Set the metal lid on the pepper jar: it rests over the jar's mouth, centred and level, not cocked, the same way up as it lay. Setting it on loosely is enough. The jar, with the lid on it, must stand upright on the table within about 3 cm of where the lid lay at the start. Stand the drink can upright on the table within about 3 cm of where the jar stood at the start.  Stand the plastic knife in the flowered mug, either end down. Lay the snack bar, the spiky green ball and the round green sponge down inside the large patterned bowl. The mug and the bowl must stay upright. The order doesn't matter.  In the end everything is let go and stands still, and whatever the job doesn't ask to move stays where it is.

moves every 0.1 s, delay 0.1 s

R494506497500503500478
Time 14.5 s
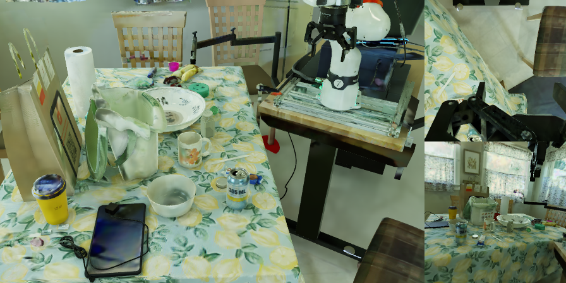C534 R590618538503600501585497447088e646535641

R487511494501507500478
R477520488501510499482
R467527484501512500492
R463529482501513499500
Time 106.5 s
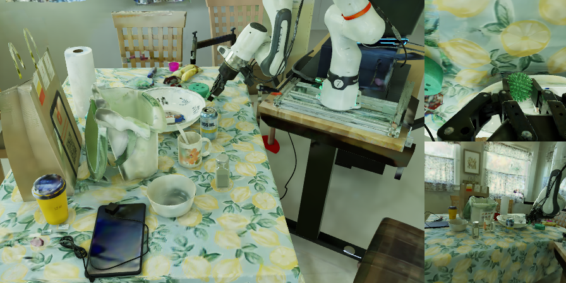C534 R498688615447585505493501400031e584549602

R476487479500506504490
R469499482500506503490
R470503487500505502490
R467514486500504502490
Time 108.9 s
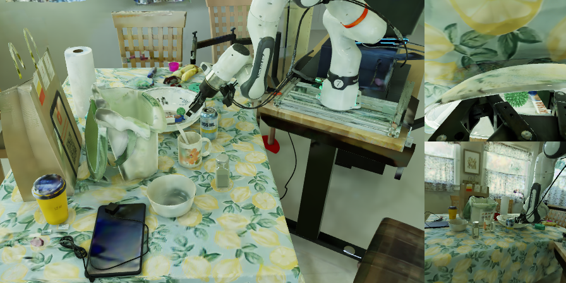C534 R478702608443581512483502402054e572568588

R497497494
R499498496
R501499498
hold
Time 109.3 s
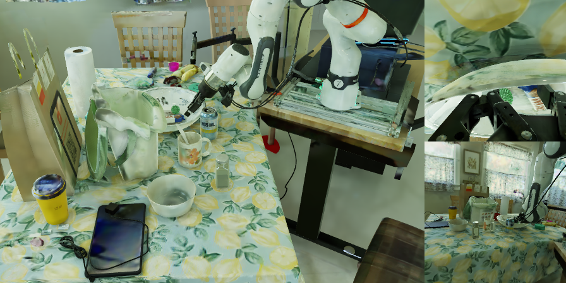C534 R477701606442581511482500402054e572568587

hold
hold
hold
R501499501
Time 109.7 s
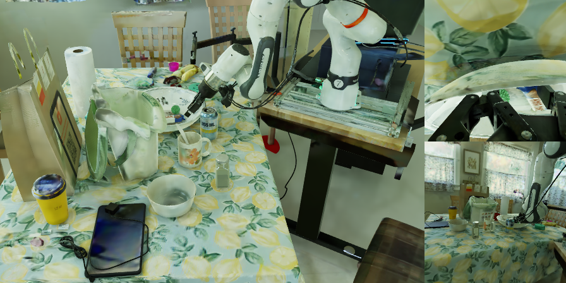C534 R477701606442581510482500402054e572568587

R501499501
R501499501
R501499502
R501499501
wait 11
R503491500500501500500
R505481500500502500500
R510473504500506501500
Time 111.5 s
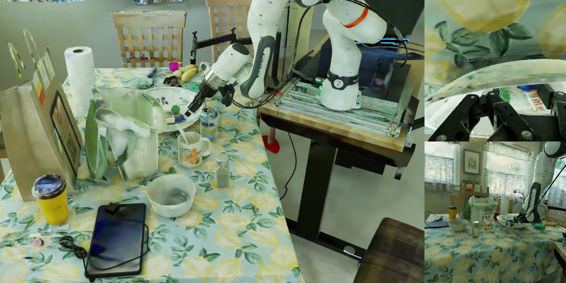C534 R477700606442581511482500402054e573567587

R513467508500510501500
R519469519500514502500
R523473527500517502500
R524478532500516503500
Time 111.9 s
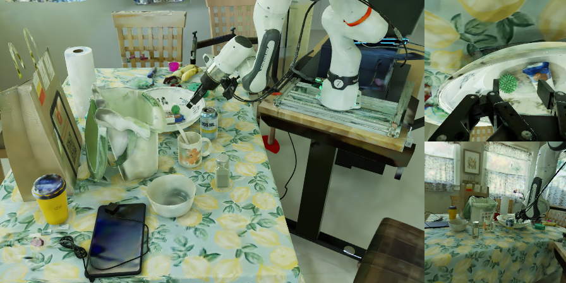C534 R480692609443580516473501404054e579561585

R525484537501516502534
R525487540501515502534
R522489539500514502530
R521493540500513502520
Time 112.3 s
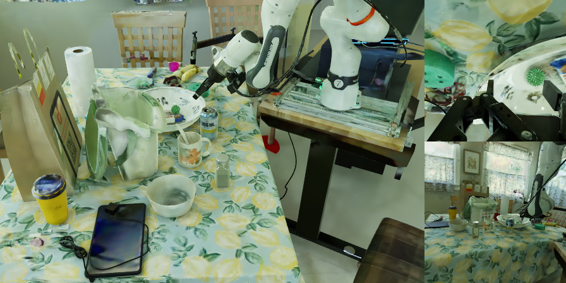C534 R488688620445579526459501409072e585558582

R521495541500512502511
R516496533500509502500
R515498533500508502500
R513500532499508502500
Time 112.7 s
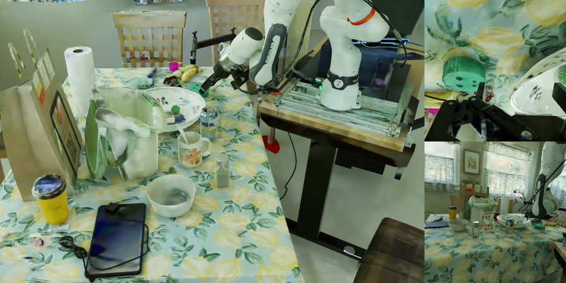C534 R495688631449580533448502414088e585557583

R508499527499506503500
R506499526499505503500
R504499522499504503500
R503500519499503503500
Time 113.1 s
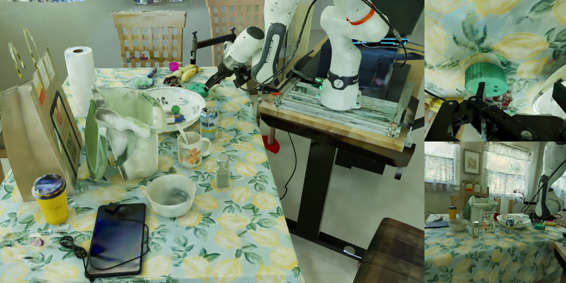C534 R500689640453581536442503418088e584556585

R499499512499502504500
R497499510499501504500
R496499508499501504500
R496499508499501504500
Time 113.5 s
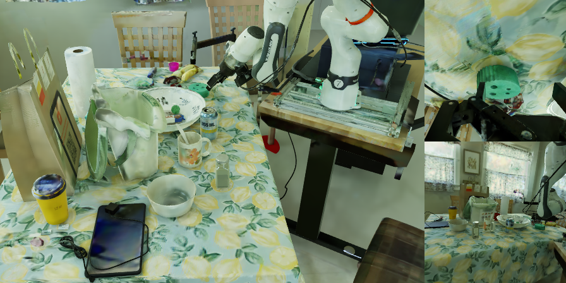C534 R503691644455581537439503421088e583556587

R496499509499501504500
R495498508499500504500
R495499508499500503500
R495499508499501503500
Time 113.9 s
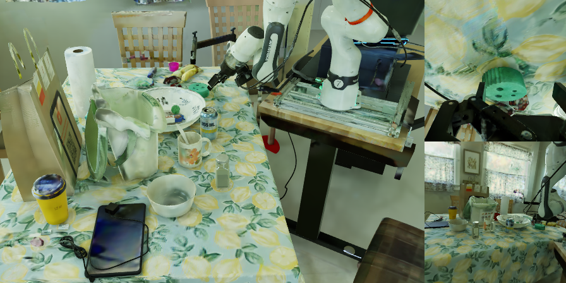C534 R504692646457582537437502422088e582557588

R495498507499501503500
R494498504499501503500
R493497502
R493497501
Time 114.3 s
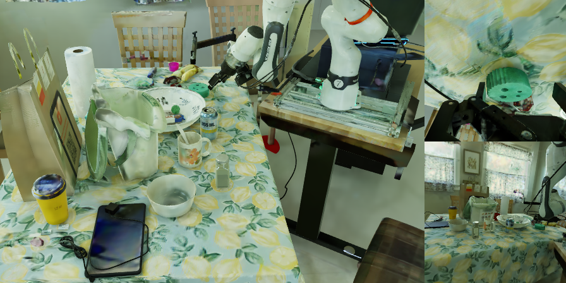C534 R505692648457582538436502423088e581557589

R493497501
R493497501
R493497501
R493497501
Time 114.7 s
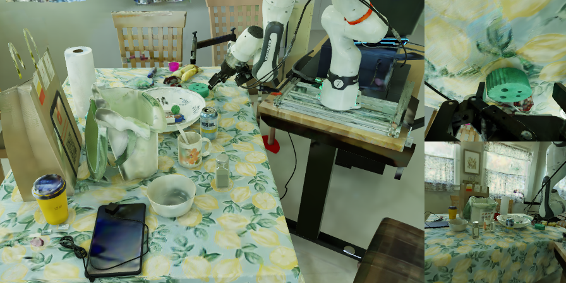C534 R505692648457582537436501423088e581556590

R494498501
R496499501
R497499501
R499500501
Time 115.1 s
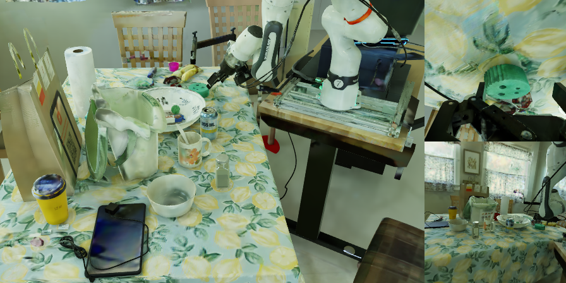C534 R503691648455581537436499423088e581556591

hold
hold
hold
R497507503503502501500
R494513506504505503500
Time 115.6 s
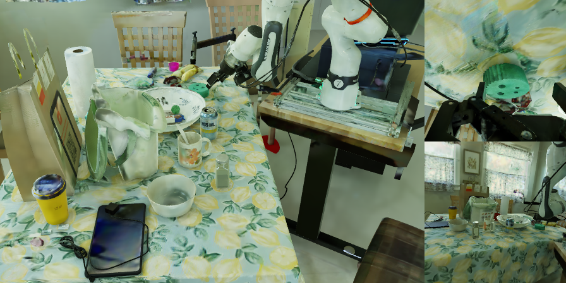C534 R503691648455581537436499423088e580557591

R489521509506509504500
R485527511507511506500
R482531512507512507500
R481532512507511507500
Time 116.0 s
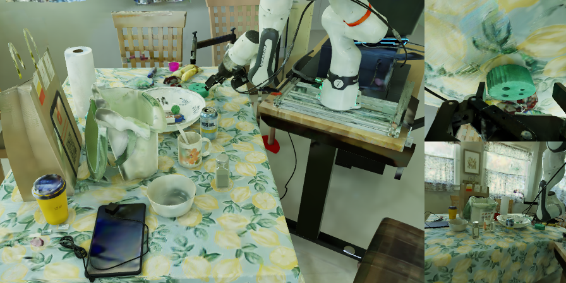C534 R501695650456579542431500428088e577563586

R482528513506509506500
R483524513505507505500
R485518511504505504500
R487514510503504503500
